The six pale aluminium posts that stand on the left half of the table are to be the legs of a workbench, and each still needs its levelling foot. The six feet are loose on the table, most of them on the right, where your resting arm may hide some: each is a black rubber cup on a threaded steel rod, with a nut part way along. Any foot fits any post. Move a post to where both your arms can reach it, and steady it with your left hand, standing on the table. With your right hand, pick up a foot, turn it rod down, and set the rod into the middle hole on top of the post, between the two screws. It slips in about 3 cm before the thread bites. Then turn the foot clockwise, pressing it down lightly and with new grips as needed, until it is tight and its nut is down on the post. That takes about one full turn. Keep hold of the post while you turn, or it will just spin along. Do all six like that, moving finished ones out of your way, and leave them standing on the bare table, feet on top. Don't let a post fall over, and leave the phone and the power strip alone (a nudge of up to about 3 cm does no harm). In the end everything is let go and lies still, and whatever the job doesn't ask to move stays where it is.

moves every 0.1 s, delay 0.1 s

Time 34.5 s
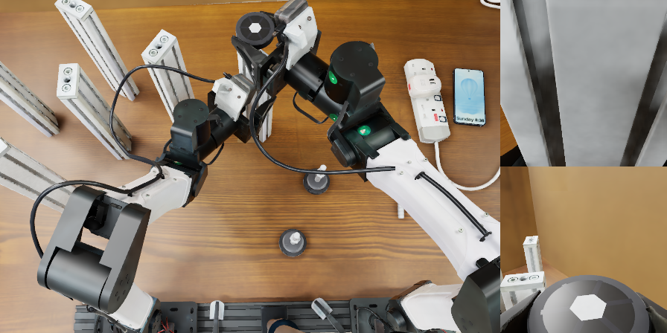C571 R494633355431499572572501569057 L501681354567519572573500432060

R516504504500532500490
R516505502500530500490
R516505502499529499490
R515505501499529499490
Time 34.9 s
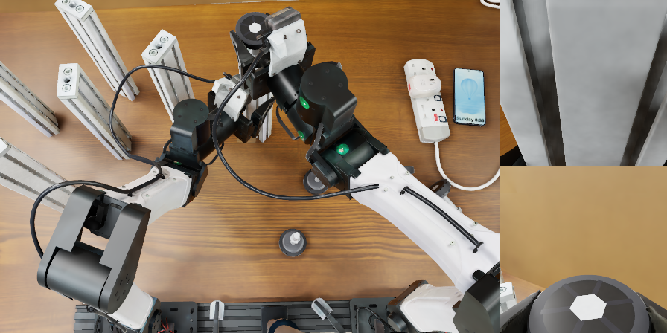C571 R496633356456499590590501544057 L501681354567519572573500432060

R514504501500528499490
R513504501500528499490
R513504501500528499490
R513504500499528499490
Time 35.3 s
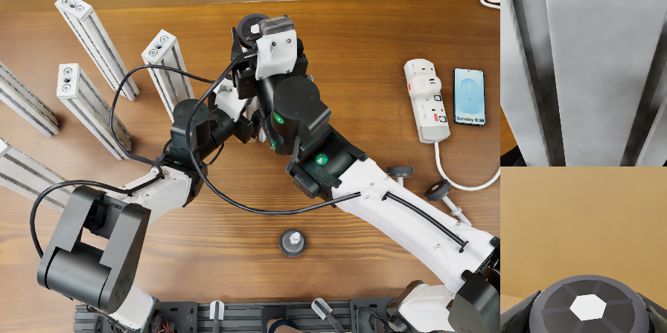C571 R497633356476498597597501524057 L501681354567519571573501431060

R512504499499528499490
R512503498499528499490
R500500500500500500490
R500500500500500500490
